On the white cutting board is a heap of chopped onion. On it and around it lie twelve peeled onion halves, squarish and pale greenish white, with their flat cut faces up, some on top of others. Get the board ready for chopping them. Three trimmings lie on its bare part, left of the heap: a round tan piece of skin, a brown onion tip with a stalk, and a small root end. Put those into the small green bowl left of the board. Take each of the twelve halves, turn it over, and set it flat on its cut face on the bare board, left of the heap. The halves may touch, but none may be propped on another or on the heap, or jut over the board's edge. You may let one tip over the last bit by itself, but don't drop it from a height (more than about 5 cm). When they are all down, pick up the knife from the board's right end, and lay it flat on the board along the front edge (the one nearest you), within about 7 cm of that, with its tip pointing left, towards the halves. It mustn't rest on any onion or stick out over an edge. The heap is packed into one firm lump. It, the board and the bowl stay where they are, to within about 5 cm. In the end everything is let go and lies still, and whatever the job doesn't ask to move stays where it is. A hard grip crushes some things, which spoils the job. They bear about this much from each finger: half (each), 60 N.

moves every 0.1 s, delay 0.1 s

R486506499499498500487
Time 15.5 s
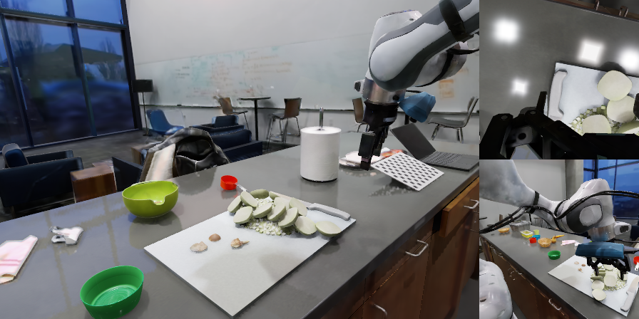C514 R582553430501598522437517425088e621460307

R472511497498495500487
R461516497497494499490
R454519497497493500500
R452520498497494500500
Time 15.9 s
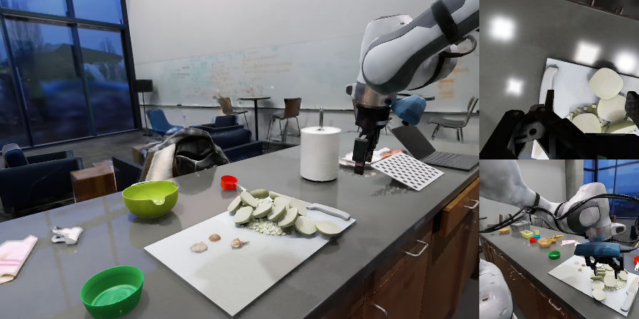C514 R574557428501598520442516420075e620459310

R454519500497495500500
R454518500497495500500
R453517502497495500500
R453516502497495500500
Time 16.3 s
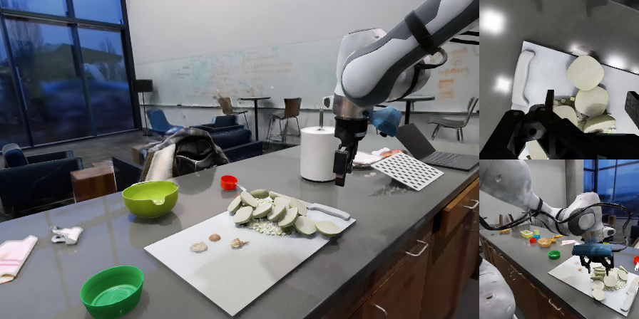C514 R561563426500599517449514415075e616457317

R452516503497495500500
R451517503497495500500
R452517503497495500500
R451518503496495500500
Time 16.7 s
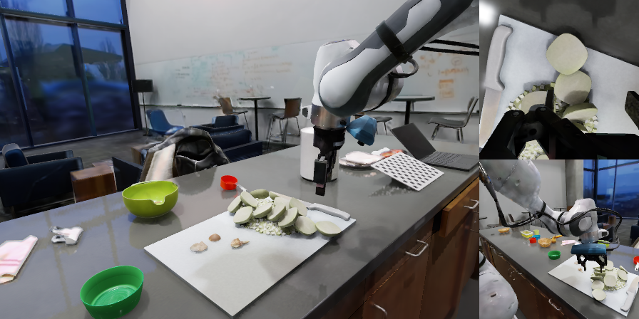C514 R548568424499599514455512411075e610456325

R451518503496495500500
R451517503497494500500
R451518503497494500500
R450518503497493500500
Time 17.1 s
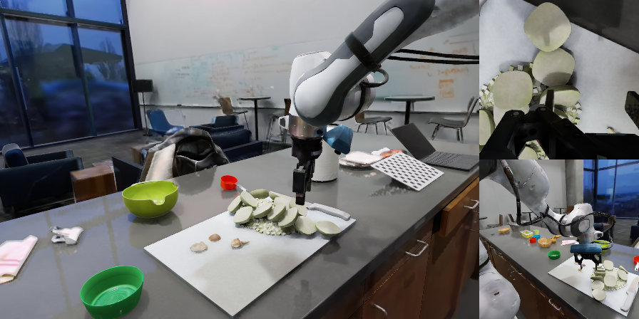C514 R535573423499599511461510409075e602455332

R452518503496493500500
R451518503496492500500
R450519503496492500500
R451519503496492500500
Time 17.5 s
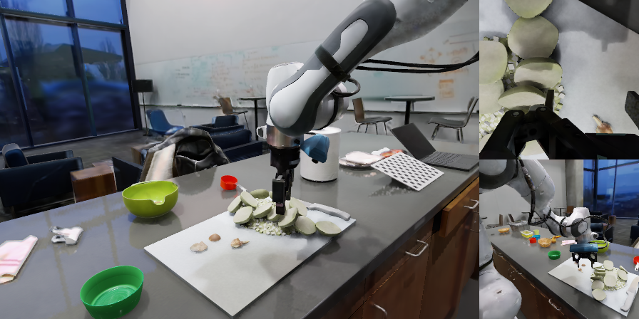C514 R522579421500600507467507406075e592457339

R450519503496492500500
R450519503496492500500
R453518503496492500500
R464514503497494500500
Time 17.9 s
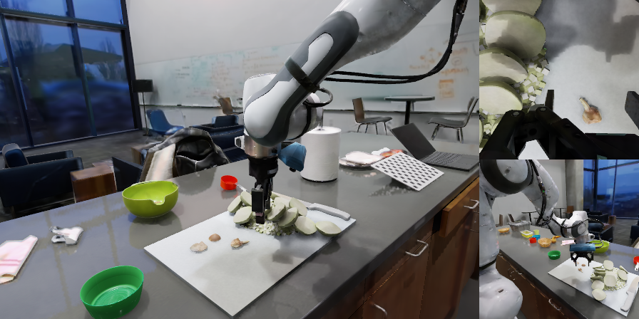C514 R508584420500600505474505404075e583460345

R469512503497495500500
R473509502497495500500
R475507501497496500500
R478506500497496500500
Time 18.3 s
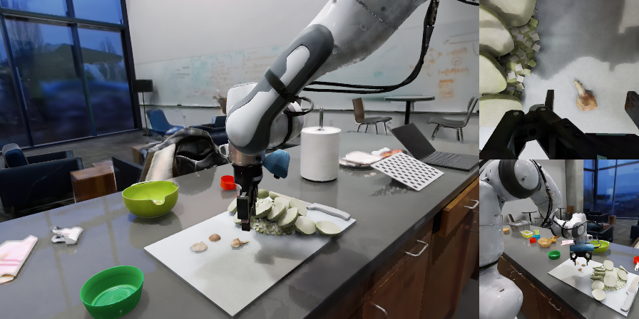C514 R501588420500600504478504402075e577462348

R481505499497497500500
R484504499497497500500
R486503499497497500500
R487502499496497500500
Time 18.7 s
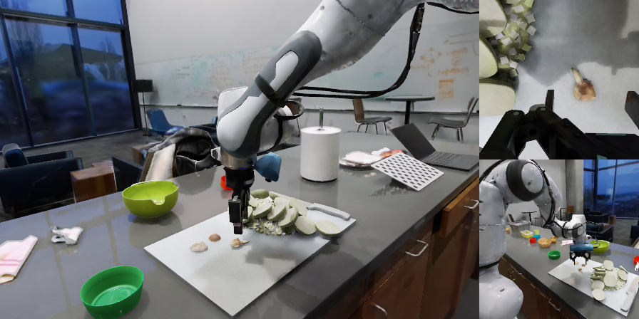C514 R496590420500600503480503402075e574464350

R487502499496497500500
R488502499497498500500
R491501499497498500500
R493501499497498500500
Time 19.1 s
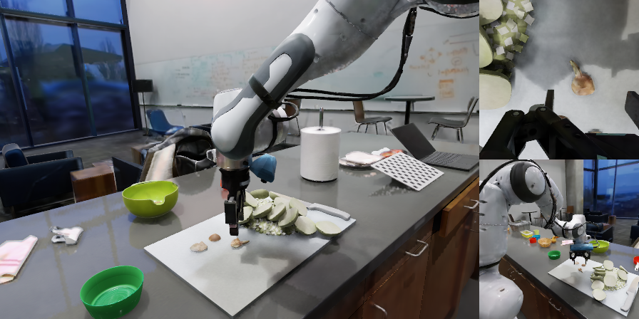C514 R494590420500600502482502402075e572465351

R495500499
R496499499
R497499498
R497498498
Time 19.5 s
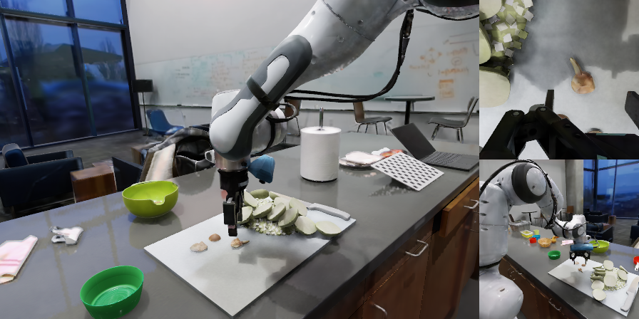C514 R493591420500600502483502402075e572466352

R497499499
R498499500
hold
hold
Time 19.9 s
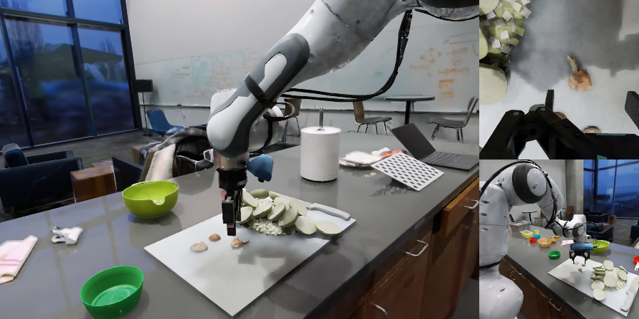C514 R493590420500600500483500401075e571466352

hold
hold
hold
hold
hold
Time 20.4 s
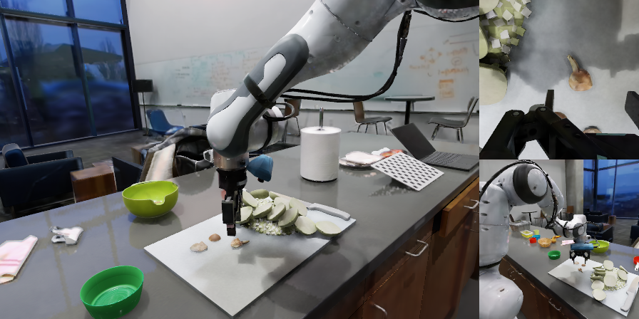C514 R493590420500600500483500401075e571466352

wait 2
R502510501501496500500
R503521502501492500500
R503528503501492500500
R502531503501494500500
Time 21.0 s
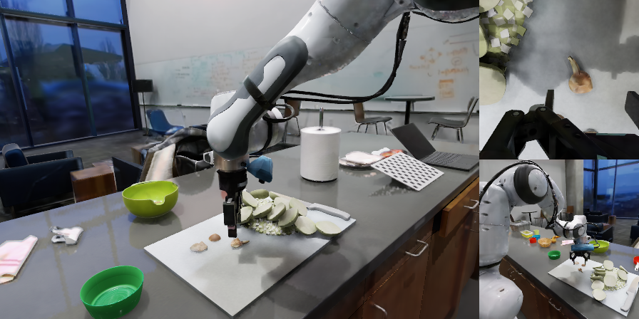C514 R493593420501600499489499401075e570467353

R501527503501497501500
R500520502
R500513502
R499508501
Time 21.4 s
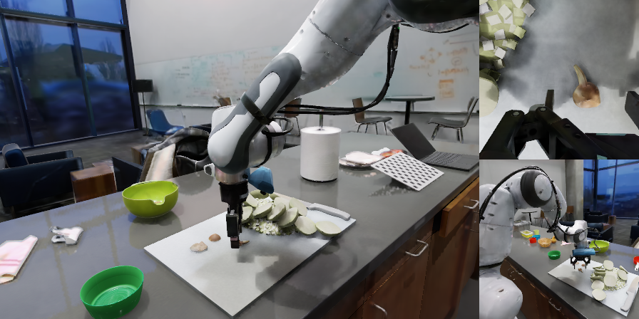C514 R494600421502600498491499400075e567469356

R499505501
R499503500
R499503500
R499503500
R500503500502500501460
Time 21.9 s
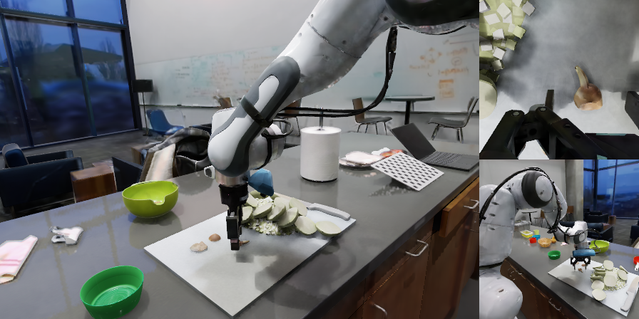C514 R494601421502600499491499400075e567470356

R500503500502500501460
R500503500502500501460
R501502499501500501460
R501501499501500500460
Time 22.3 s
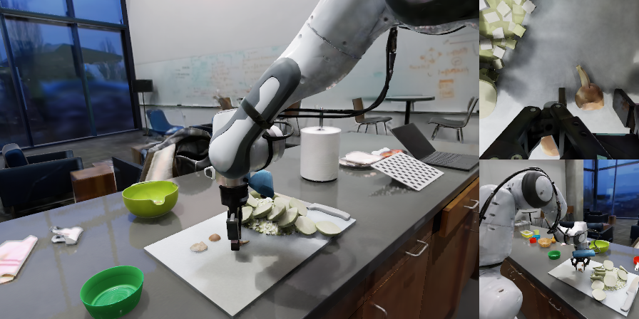C514 R493602421500600500491500400044e567470356

R501499499500500500460
R500498500500500500466
R501499499500500499473
R501499499500500499475
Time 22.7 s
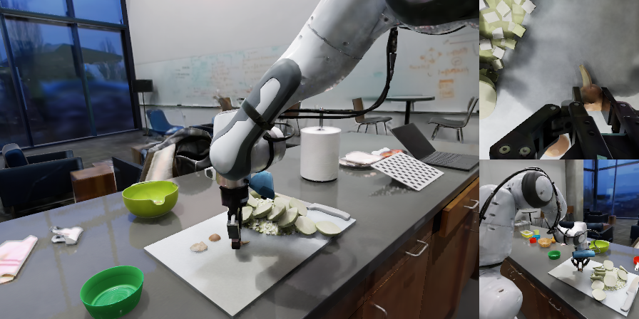C514 R493602421500600500491500400024e567470356

R501499499500500499475
R501499499500500499476
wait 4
R500482499
R499465498
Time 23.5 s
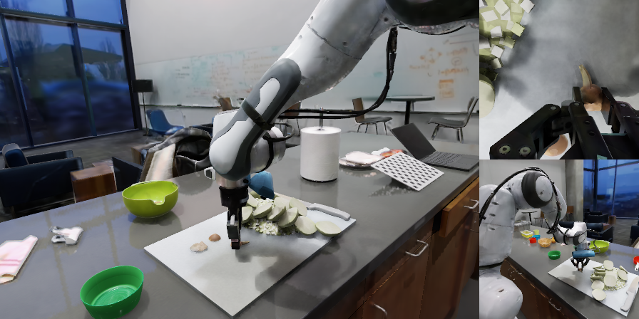C514 R493602420500600500492500400024e568469355

R494450496
R490440495
R492453497
R495471499
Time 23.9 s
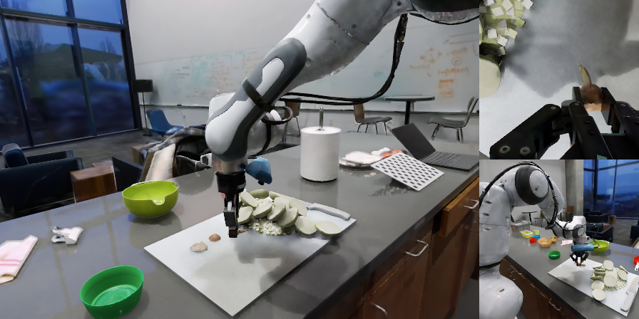C514 R491588418500600499493499400024e571466352

R499488501
R500498503
R500501504
R500501503
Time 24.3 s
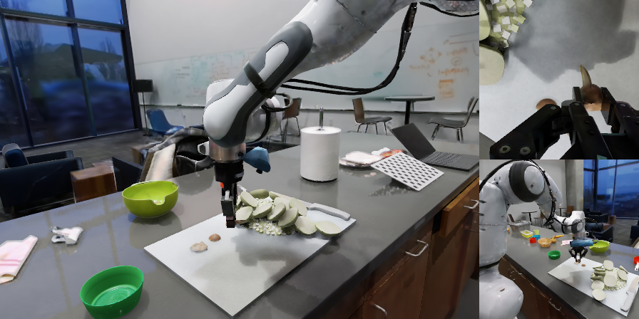C514 R491585418500600500492500400024e573465350

R499501503
R499501503
R498501502
R498501502
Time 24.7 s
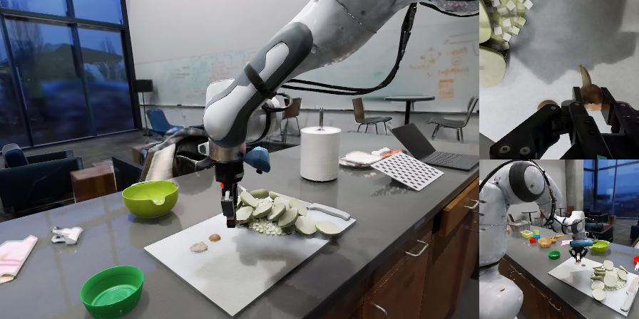C514 R491585418501600500491500400024e573465350

R498500502
R499500502
hold
hold
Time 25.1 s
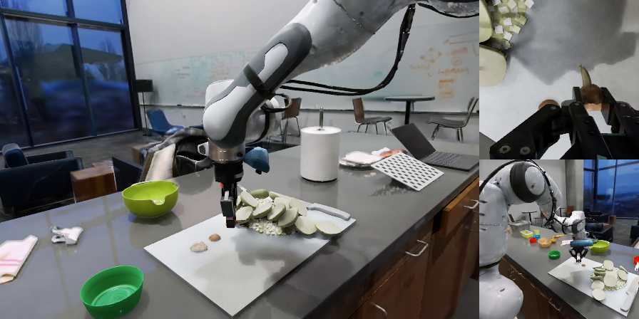C514 R491585419501600500491500400024e572465350

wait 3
R487500491
R474500483
R463500477
R468501480
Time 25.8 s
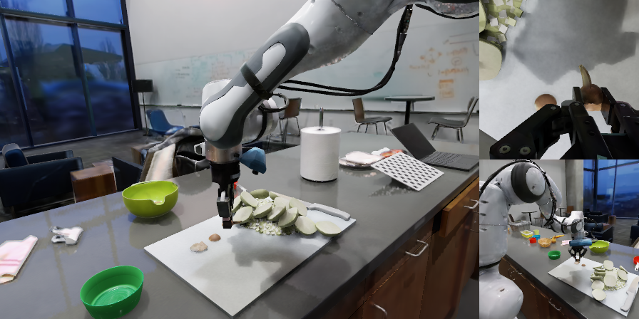C514 R486585415500600500491500400024e571465350

R467501480
R466502480
R462501478
R469501482
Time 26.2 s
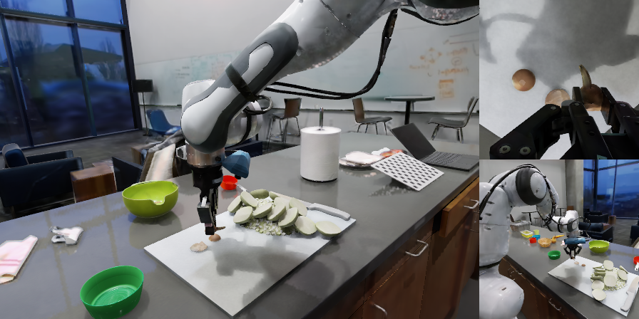C514 R476585408500600500492500400024e567467350

R467501481
R466501480
R461501478
R468502482
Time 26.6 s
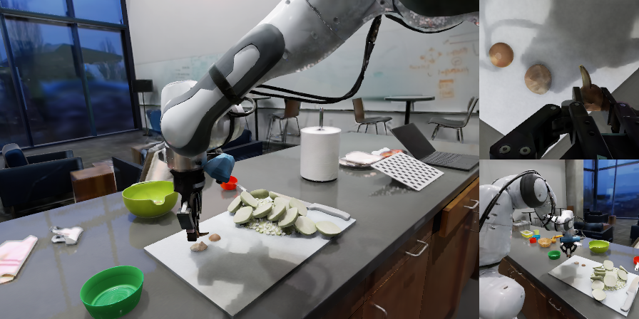C514 R466585402500600500491500400024e562470350

R466502481
R465502480
R461502477
R467502481
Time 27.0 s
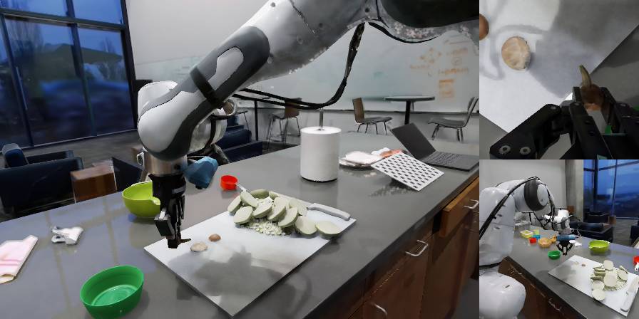C514 R456585395500600500491500400024e557473350

R466502480
R464502480
R460502478
R466502482
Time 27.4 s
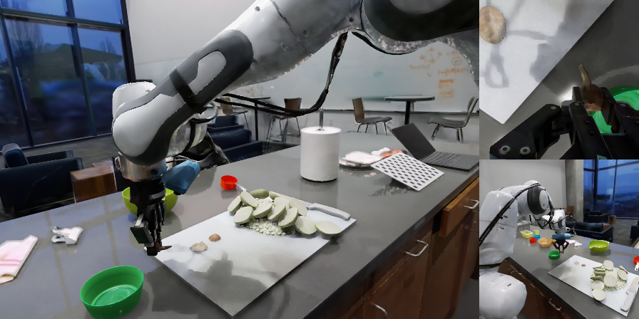C514 R447585389500600500491500400024e552477349

R464503480
R462504479
R458504477
R467504482
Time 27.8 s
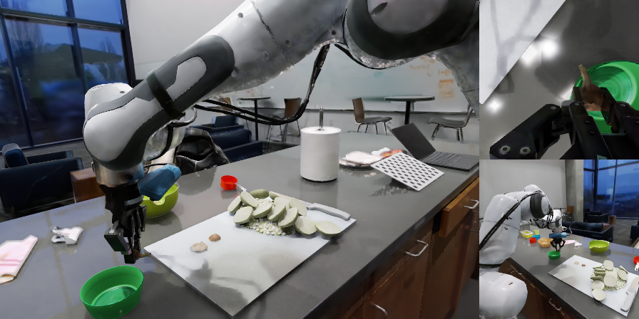C514 R437585382500600500491500400024e546482348

R469513483
R472520485
R475521487
R481524490
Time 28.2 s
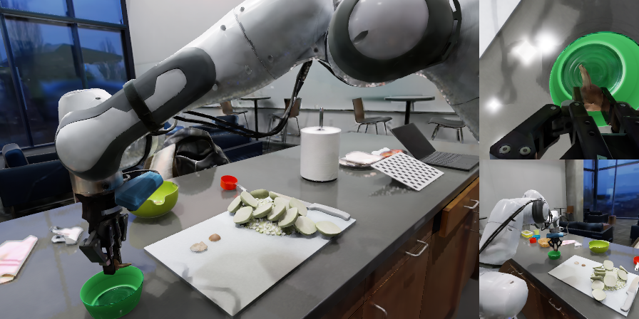C514 R429589378500600500491500400024e541488348

R487523493
R492521496
R493517497
R493513497
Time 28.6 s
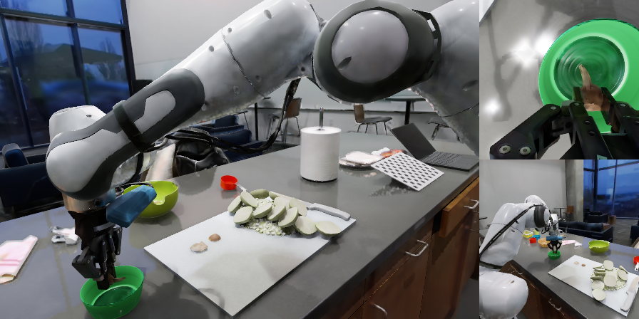C514 R428596377502600499491499400024e538492348

R493511497
R493510497
R493511497
R494511497
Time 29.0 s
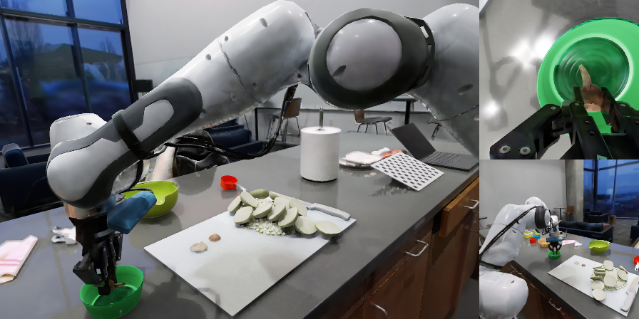C514 R428598377502600499491499400024e537494349

R494511497
R494508497501499502514
R494505497501499502512
R494503497501499502512
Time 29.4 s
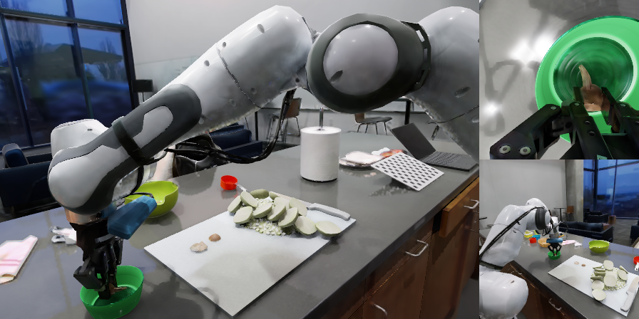C514 R427601377502600499491499400030e536495349

R495502497501499502505
R495501497
R496502497
R498502497
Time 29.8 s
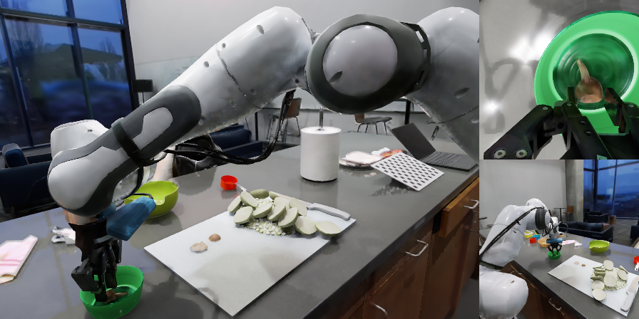C514 R426601376501600499491499400036e536495349

R500502499
hold
R502500502
R502500502
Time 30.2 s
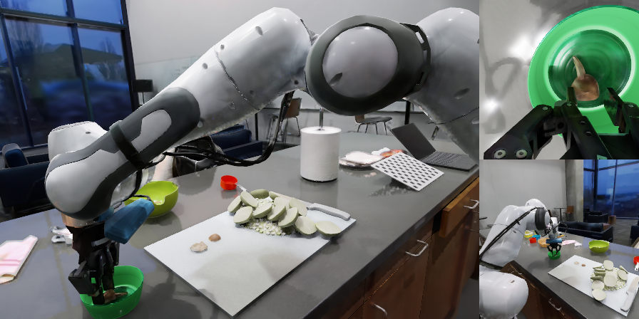C514 R426601376500600500492500400036e536495348

R502499501
hold
hold
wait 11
R501479500500501500500
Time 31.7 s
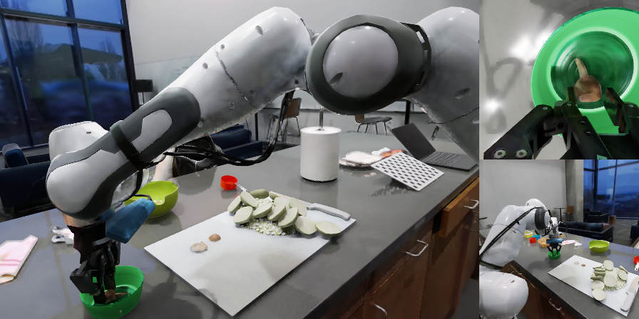C514 R426601376500600500491500400036e536494348

R502459501500502500500
R509453507500509500540
R518454513499515499540
R527469520499522498537
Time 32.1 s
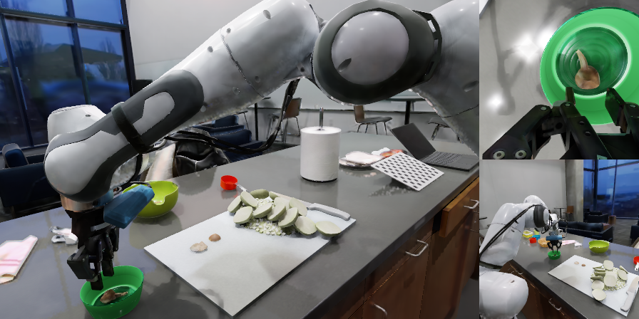C514 R426590379498600502487501401048e539490348

R534485524498526498528
R538497526497528498519
R539503526497529499510
R537505526498529500500
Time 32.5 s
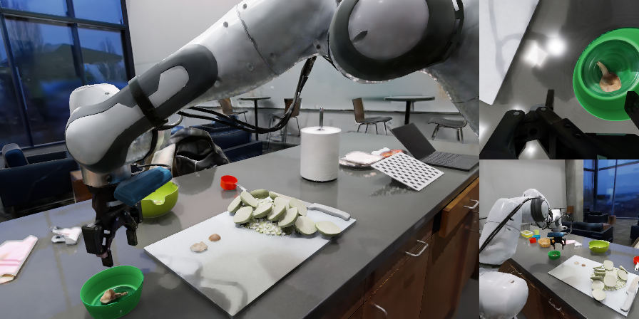C514 R436586388500600502463502407076e544484348

R535505525498529500500
R533504524498529501500
R532504524498529501500
R532504525499529501500
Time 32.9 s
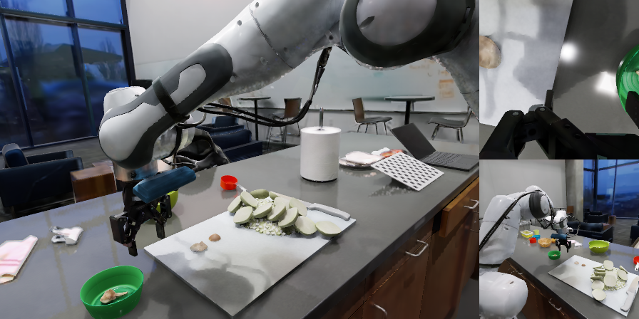C514 R446587398501600501440502420076e548480350

R531504525499529501500
R530504525499529501500
R530504525498529501500
R519502515498521501500
